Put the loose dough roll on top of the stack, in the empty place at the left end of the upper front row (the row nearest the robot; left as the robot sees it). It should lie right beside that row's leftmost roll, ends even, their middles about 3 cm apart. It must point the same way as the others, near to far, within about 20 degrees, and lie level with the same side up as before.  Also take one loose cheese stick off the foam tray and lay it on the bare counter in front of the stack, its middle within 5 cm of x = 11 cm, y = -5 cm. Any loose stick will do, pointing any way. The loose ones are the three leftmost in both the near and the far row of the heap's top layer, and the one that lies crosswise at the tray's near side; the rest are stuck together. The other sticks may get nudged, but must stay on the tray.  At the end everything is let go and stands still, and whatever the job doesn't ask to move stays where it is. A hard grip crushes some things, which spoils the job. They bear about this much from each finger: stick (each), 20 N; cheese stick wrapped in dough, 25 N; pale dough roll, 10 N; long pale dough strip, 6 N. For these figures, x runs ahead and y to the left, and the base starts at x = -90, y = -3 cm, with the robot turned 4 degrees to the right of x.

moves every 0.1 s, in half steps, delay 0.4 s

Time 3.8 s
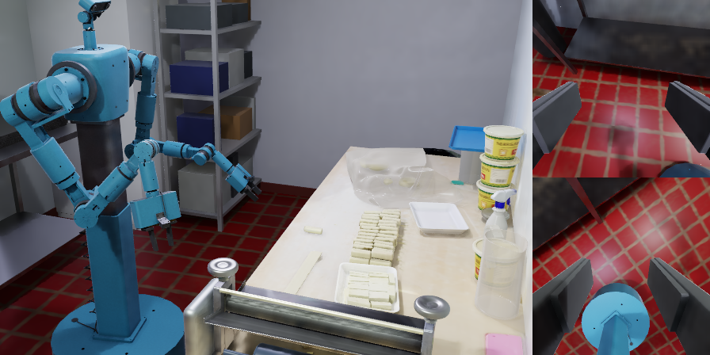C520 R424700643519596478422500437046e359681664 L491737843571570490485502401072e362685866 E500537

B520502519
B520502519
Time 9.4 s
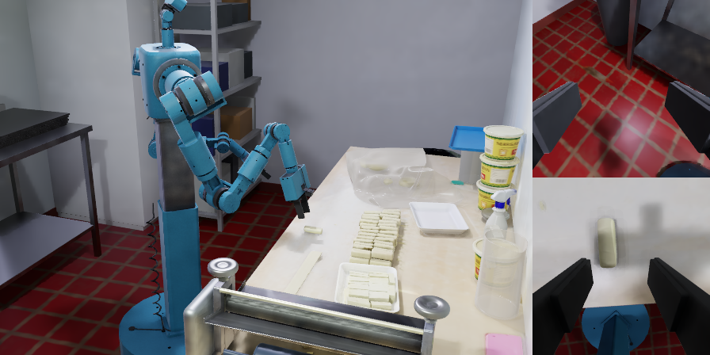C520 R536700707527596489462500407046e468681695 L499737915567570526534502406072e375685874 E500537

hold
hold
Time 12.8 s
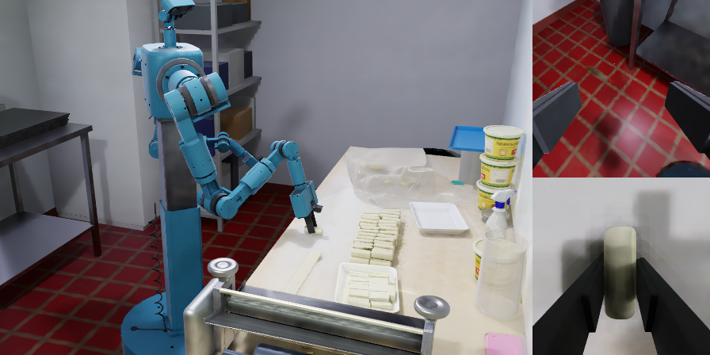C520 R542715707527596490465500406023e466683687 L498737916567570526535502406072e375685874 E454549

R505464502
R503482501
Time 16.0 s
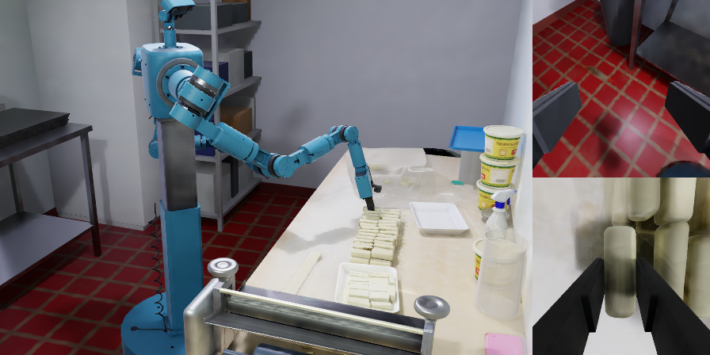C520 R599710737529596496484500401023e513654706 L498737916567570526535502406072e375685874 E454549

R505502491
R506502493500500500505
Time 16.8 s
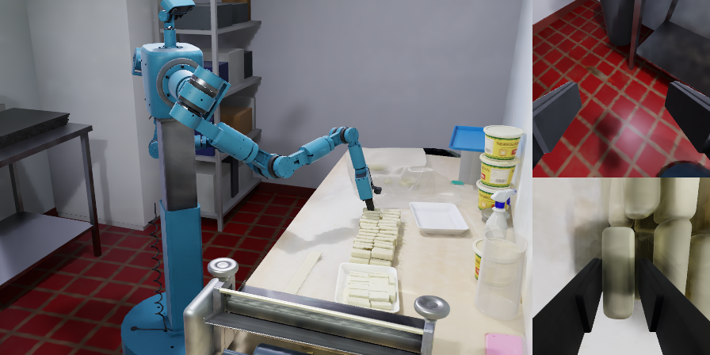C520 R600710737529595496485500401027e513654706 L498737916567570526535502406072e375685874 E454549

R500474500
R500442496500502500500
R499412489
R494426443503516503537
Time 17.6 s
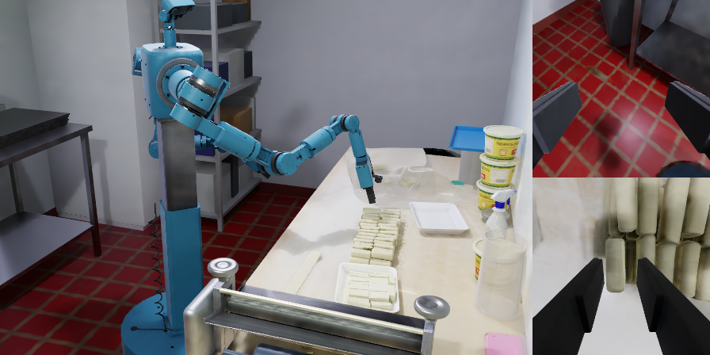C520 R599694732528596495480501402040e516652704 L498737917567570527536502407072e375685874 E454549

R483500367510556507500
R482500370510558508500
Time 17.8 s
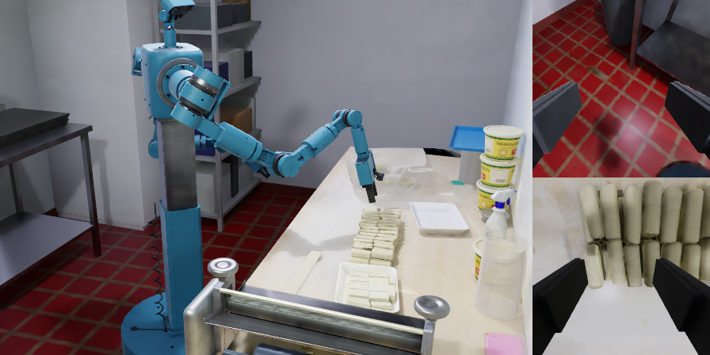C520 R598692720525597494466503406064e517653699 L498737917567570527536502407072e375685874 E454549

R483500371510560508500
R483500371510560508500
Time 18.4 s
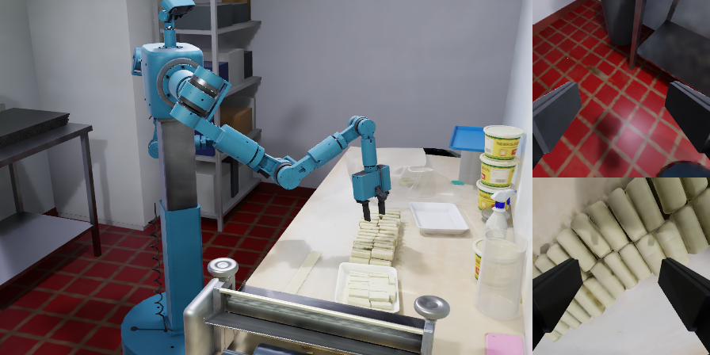C520 R591692678511599493416506447064e519655682 L498737917567570527536502407072e375685874 E454549

R483518371507544506500
R484524388504534505500
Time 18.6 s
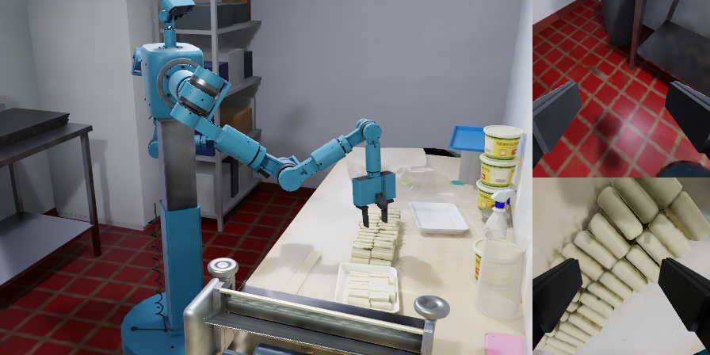C520 R590693664507600495406504467064e520653675 L498737917567570527536502407072e375685874 E454549

R486528407504526505500e492490435
R490524439503514503500e490494450
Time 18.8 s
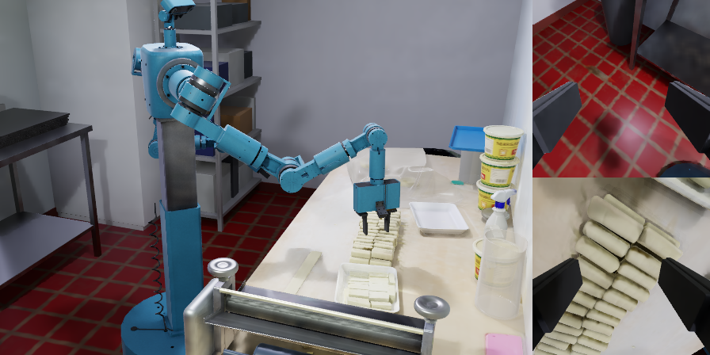C520 R588694651503600497401502485064e521652668 L498737917567570527536502407072e375685874 E454549

R492516458
R498510481
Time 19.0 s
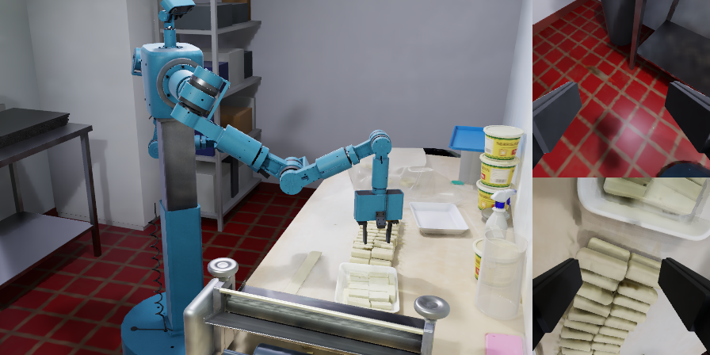C520 R586696638501600499400501498064e521650661 L498737917567570527536502407072e375685874 E454549

R499504494
hold
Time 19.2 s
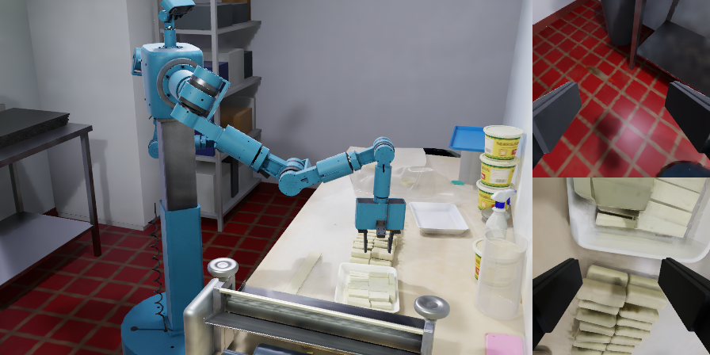C520 R585698630500600500400500506064e520649656 L498737917567570527536502407072e375685874 E454549

hold
hold
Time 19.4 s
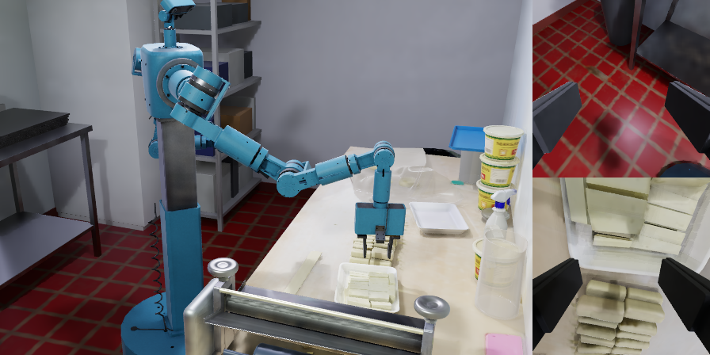C520 R584700628500600500400500506064e519649654 L498737916567570526535502406072e375685874 E454549

R503512492
R506526484
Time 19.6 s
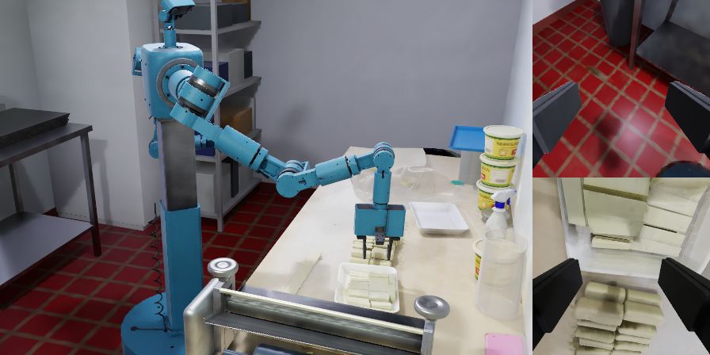C520 R584700628500600500400500505064e519649653 L498737916567570526535502406072e375685874 E454549

R502542486
R500552491
R499538489
R498520486
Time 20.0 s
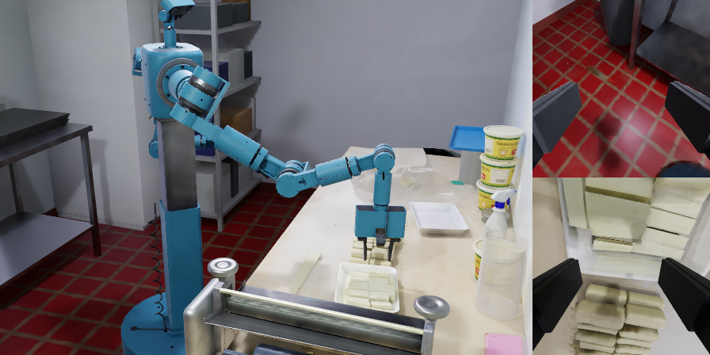C520 R585702626500600500400500505064e518649653 L498737916567570526535502406072e375685874 E454549

R498508492
hold
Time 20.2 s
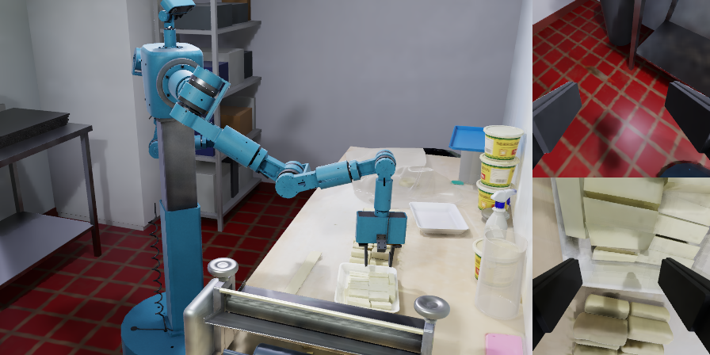C520 R585708625500600500400500505064e518650652 L498737916567570526535502406072e375685874 E454549

hold
hold
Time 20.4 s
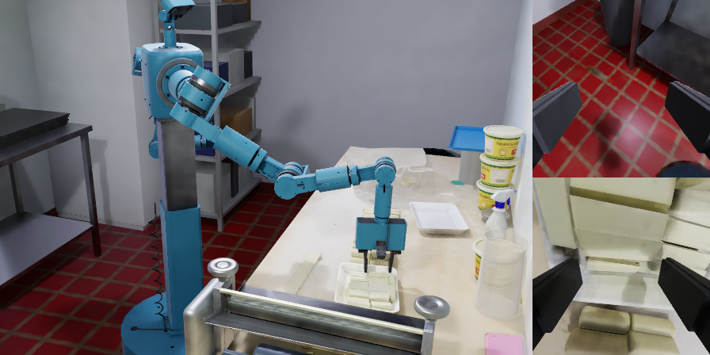C520 R585710624500600500400500505064e517650651 L498737916567570526535502406072e375685874 E454549

R498500496
R499500494
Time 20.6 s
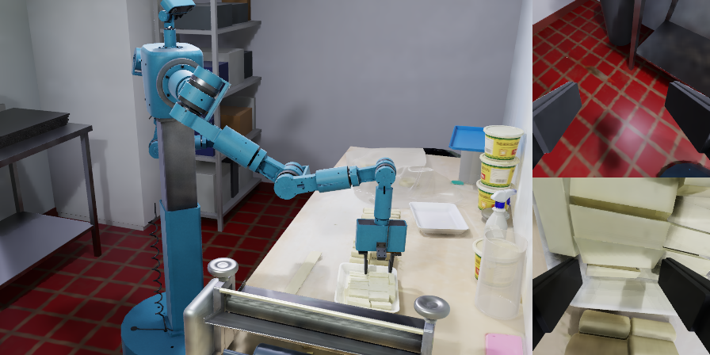C520 R585710624500600500400500505064e517650651 L498737916567570526535502406072e375685874 E454549

R500500496500500500486
R500500500500500500486
R500500500500500500493
hold
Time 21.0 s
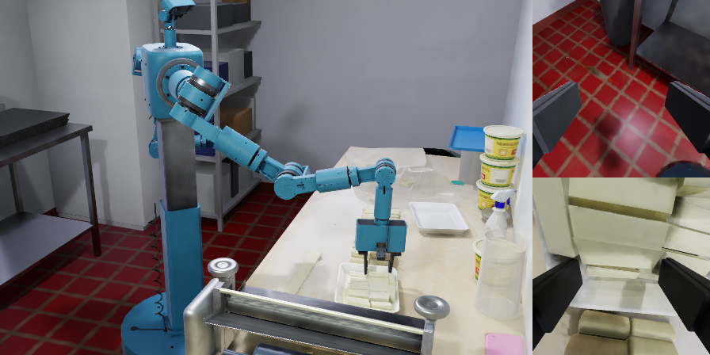C520 R585710623500600500400500505064e517650651 L498737916567570526535502406072e375685874 E454549

hold
hold
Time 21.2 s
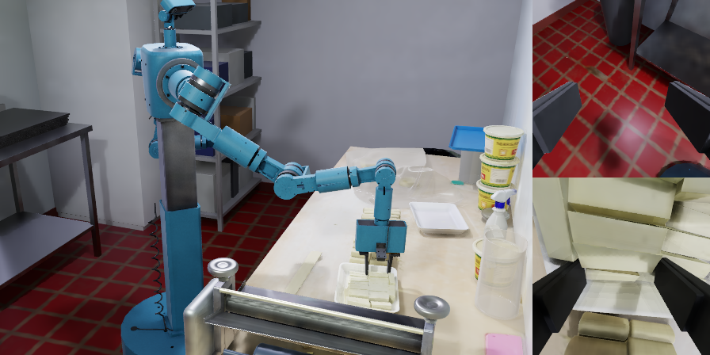C520 R585710623500600500400500505053e517650651 L498737916567570526535502406072e375685874 E454549

R501486502
R500470504
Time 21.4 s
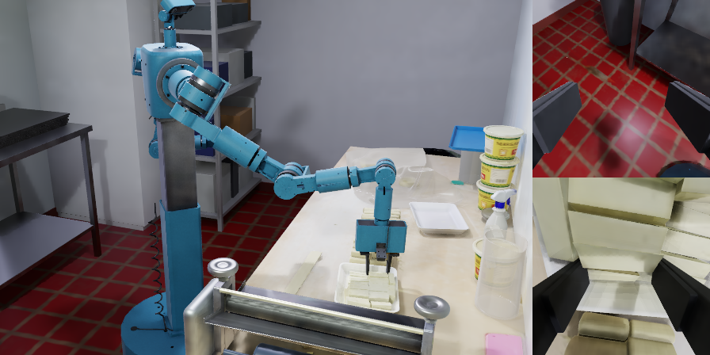C520 R585710623500600500400500505053e517650651 L498737916567570526535502406072e375685874 E454549

R503450505
R503434505
R503446505
R504464503
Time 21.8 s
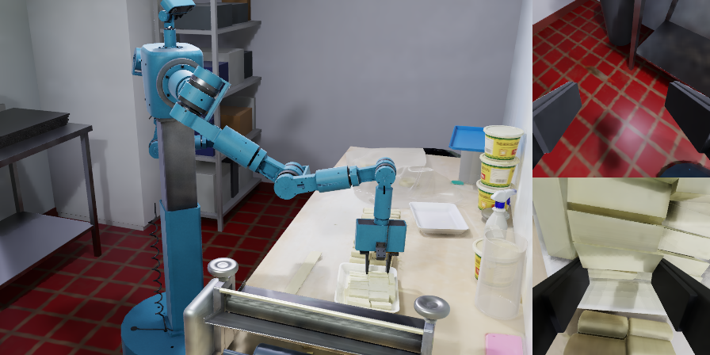C520 R584708623499600500400499505053e518649651 L498737916567570526535502406072e375685874 E454549

R503482501
R502494499
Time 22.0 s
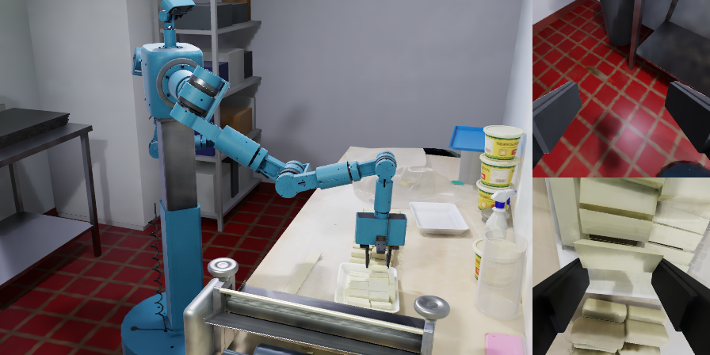C520 R584701624499600501400499505053e519648651 L498737916567570526535502406072e375685874 E454549

hold
hold
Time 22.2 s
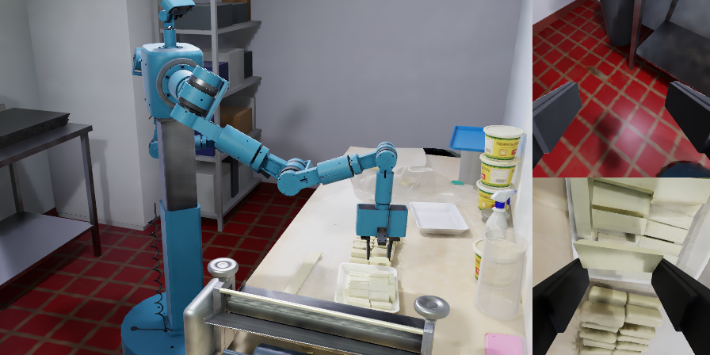C520 R585697625499600501400499505053e520647651 L498737916567570526535502406072e375685874 E454549

hold
hold
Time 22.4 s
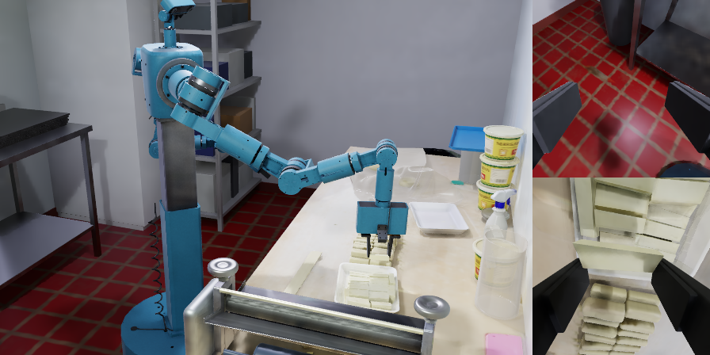C520 R585697625500600501400500505053e520646651 L498737916567570526535502406072e375685874 E454549

R493498519
R488498536
R478498572500494500500
R470496600500488500500
R466500617500486500500
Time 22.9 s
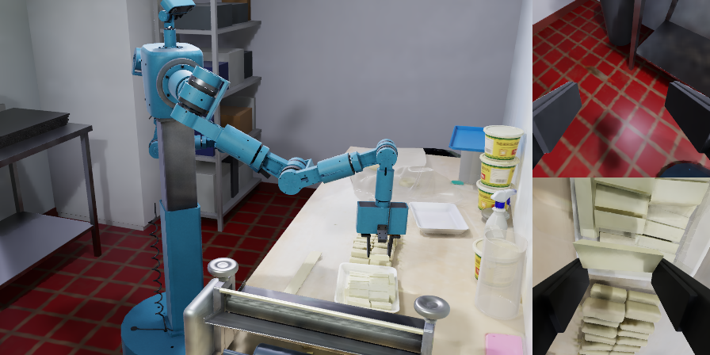C520 R584695625500600500400500506053e520647652 L498737916567570526535502406072e375685874 E454549

R465502623500484500500
R464504625500482500500
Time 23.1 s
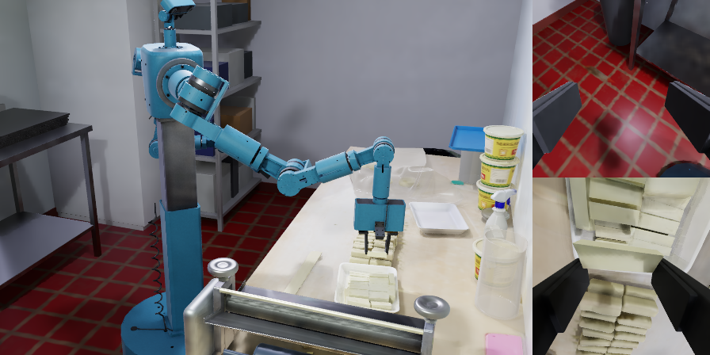C520 R582695631500600500400500504053e518650655 L499737916567570526535502406072e375685874 E454549

R462504626500482500500
R462502626500482500500
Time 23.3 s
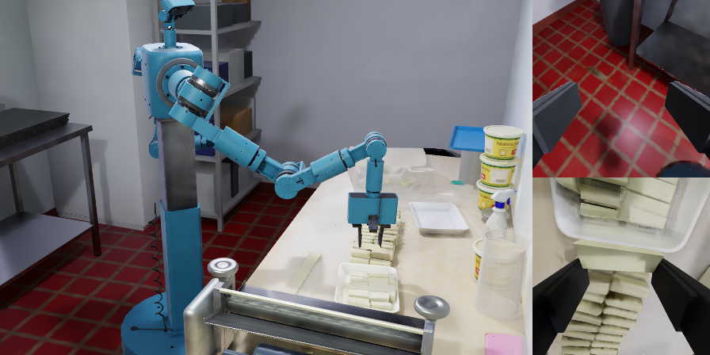C520 R578694643500600500400500500052e516655662 L499737916567570526535502406072e375685874 E454549

R462502626500482500500
R463510623502484499500
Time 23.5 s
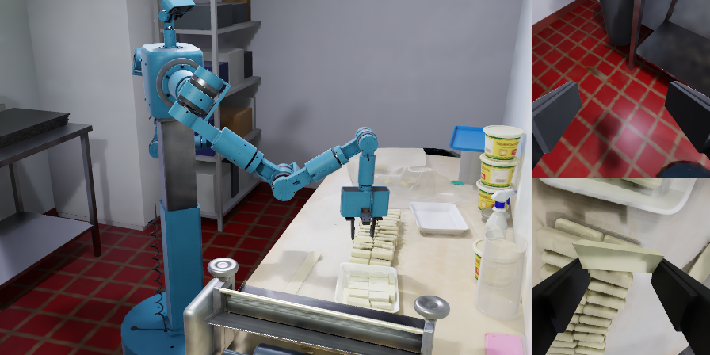C520 R574695656500600500400500493052e514659670 L499737916567570526535502406072e375685874 E454549

R462520622502486499500
R470552596500490500500
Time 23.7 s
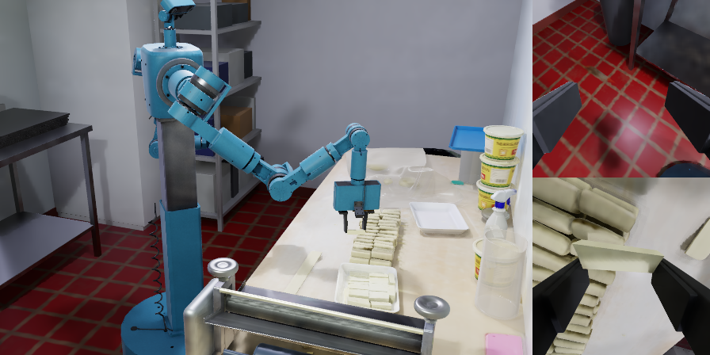C520 R570695670500600500401500487052e511662678 L499737916567570526535502406072e375685874 E454549

R477582573500492500500
R484582541
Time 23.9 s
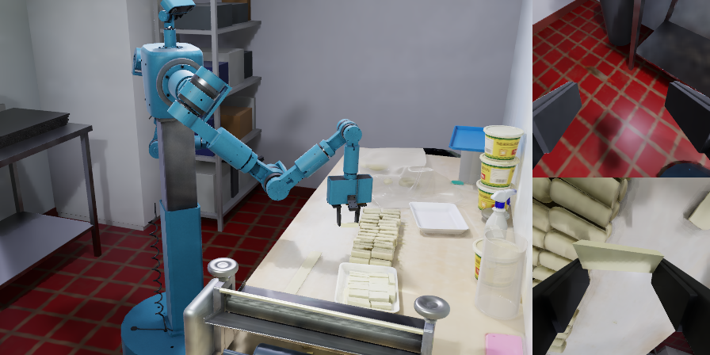C520 R567695682500600500402500481052e507665686 L499737916567570526535502406072e375685874 E454549

R491570513
R495546503
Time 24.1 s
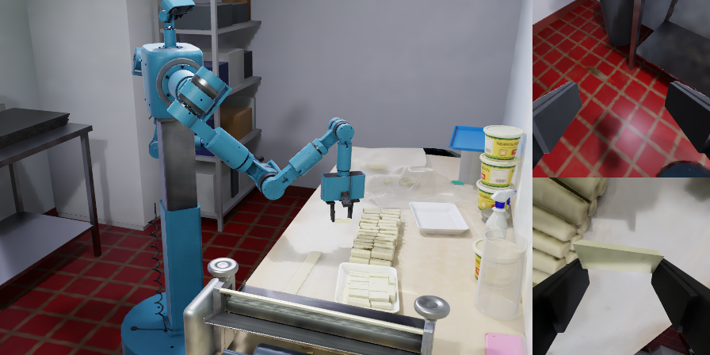C520 R563700694501600501403501477052e502668692 L499737916567570526535502406072e375685874 E454549

R496530500
R500516500
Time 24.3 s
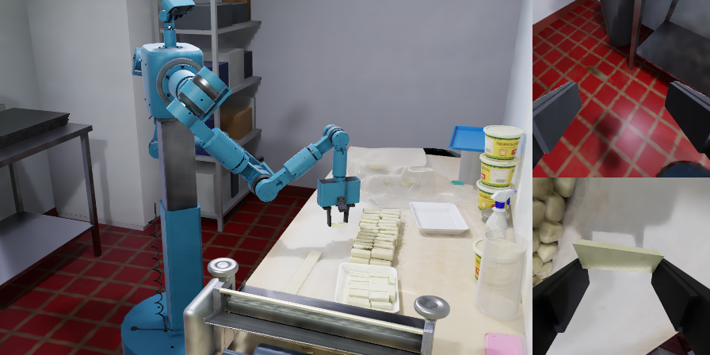C520 R562709699501600501403501475052e498670694 L498737916567570526535502406072e375685874 E454549

hold
hold
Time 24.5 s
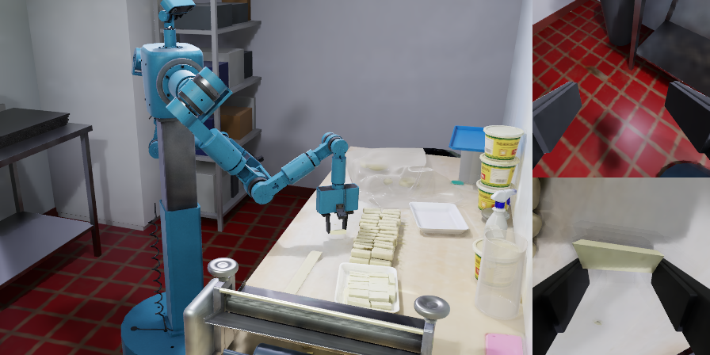C520 R561714699500600500403500475052e495672694 L498737916567570526535502406072e375685874 E454549

hold
hold
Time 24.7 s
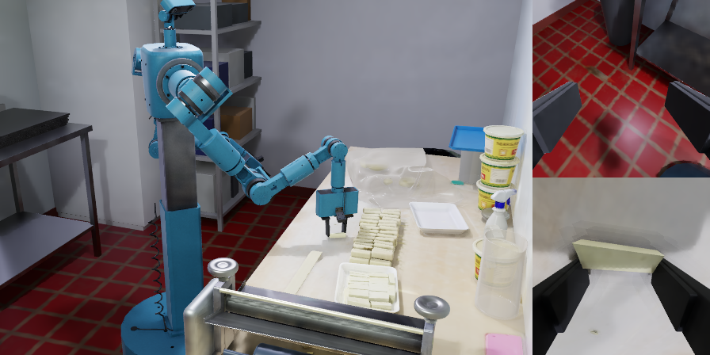C520 R562716699501600500403501475052e495672693 L498737916567570526535502406072e375685874 E454549

R500500500500500500510
R498500501500500500510
